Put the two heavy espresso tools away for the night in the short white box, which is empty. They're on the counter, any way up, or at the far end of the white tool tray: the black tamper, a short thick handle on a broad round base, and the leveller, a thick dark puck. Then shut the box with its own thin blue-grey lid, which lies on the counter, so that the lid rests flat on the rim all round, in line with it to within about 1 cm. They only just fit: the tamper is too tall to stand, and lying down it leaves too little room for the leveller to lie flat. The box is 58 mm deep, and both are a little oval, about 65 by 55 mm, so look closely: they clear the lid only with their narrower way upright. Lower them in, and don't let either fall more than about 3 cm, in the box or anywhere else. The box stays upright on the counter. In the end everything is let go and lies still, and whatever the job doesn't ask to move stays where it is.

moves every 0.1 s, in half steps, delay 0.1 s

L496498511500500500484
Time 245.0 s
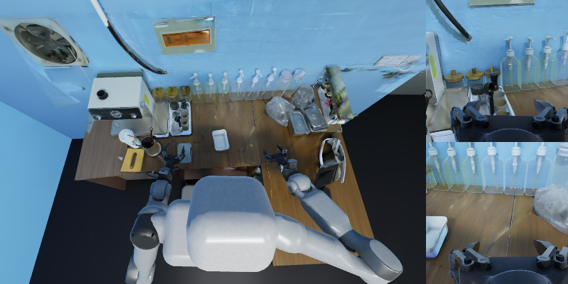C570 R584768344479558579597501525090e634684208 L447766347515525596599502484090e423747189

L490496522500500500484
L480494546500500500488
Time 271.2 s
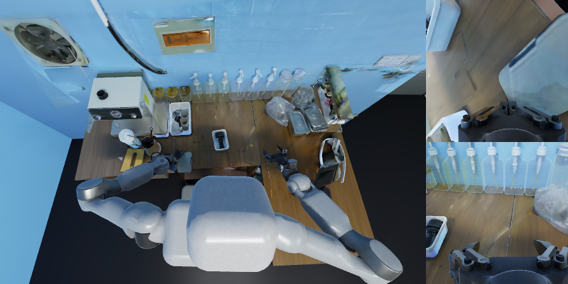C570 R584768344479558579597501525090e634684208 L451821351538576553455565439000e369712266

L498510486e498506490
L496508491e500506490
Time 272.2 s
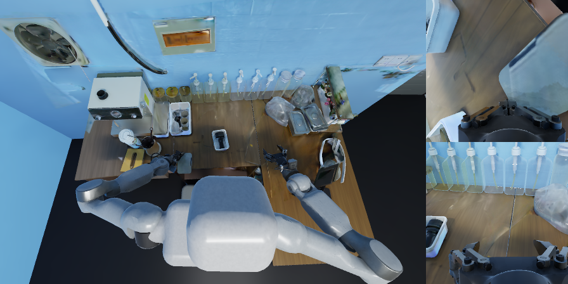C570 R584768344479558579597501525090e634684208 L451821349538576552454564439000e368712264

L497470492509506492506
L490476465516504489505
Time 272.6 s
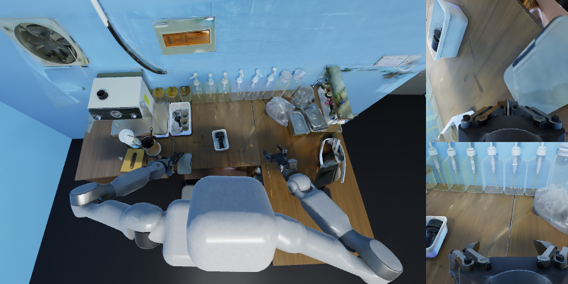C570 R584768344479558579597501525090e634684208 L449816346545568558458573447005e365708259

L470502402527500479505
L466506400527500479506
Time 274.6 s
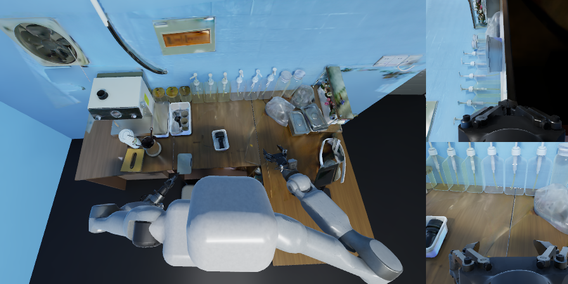C570 R584768344479558579597501525090e634684208 L443821315562504578497600497002e375730243

L499496504
L499498504
hold
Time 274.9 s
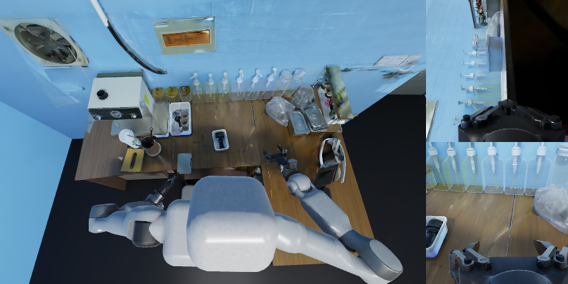C570 R584768344479558579597501525090e634684208 L443820315562504578497600497002e375730243

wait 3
L500492500
L502484502
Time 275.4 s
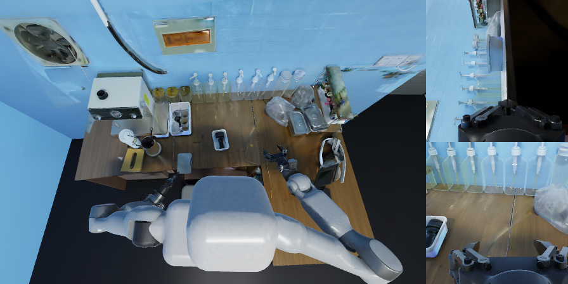C570 R584768344479558579597501525090e634684208 L443820315562504578497600497002e374730243

L514466508
L526452512
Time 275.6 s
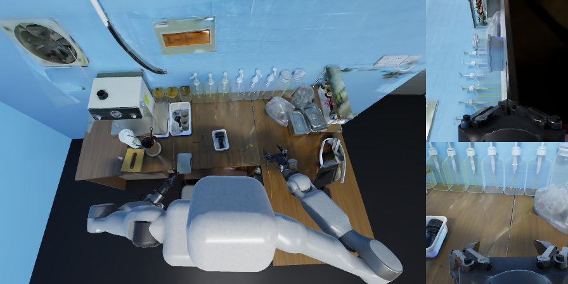C570 R584768344479558579597501525090e634684208 L443819315562505578497600496002e373728243

L551438525502496498499
L569434532502494498499
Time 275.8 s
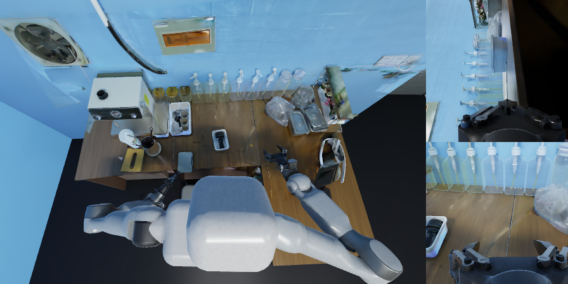C570 R584768344479558579597501525090e634684208 L446814317561505579496600496002e372726243

L591436543501494496499
L596446548502494498499
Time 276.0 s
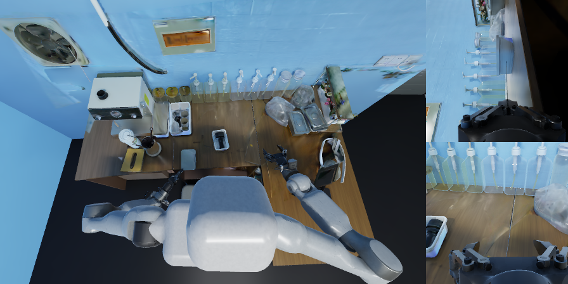C570 R584768344479558579597501525090e634684208 L453809320560506580496600496002e371725244

L607454552503494495499e527540501
L608462550503494495499e535550500
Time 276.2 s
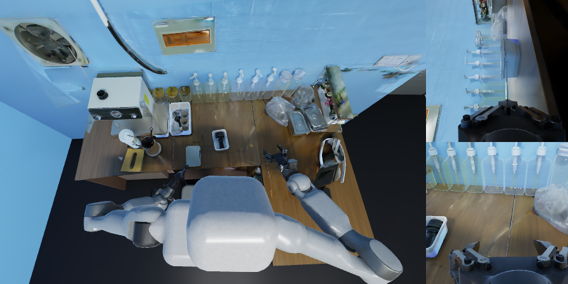C570 R584768344479558579597501525090e634684208 L463805325558506581496600496002e373727245

L603470551502494498499
L603474553502494498499
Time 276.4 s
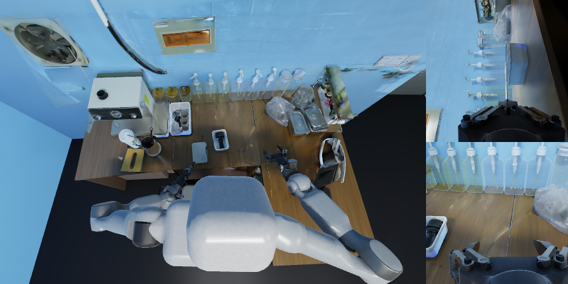C570 R584768344479558579597501525090e634684208 L476802331556506583496600496002e378734246

L604476557504494497499
L603484555502494498499e569568510
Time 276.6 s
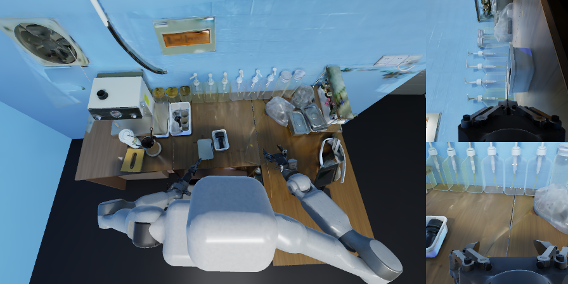C570 R584768344479558579597501525090e634684208 L487800337554504584497600497002e383740248

L586494552502494500499e569562502
L569498547500492498499
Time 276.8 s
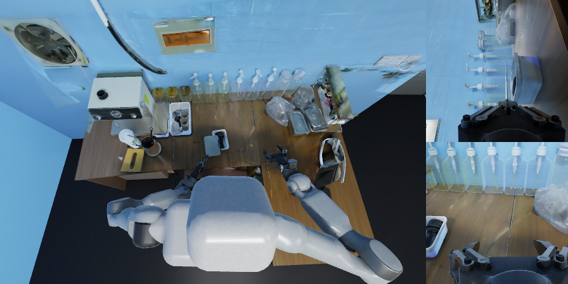C570 R584768344479558579597501525090e634684208 L494799341553504585497600497002e388744249

L545504535
L533498527
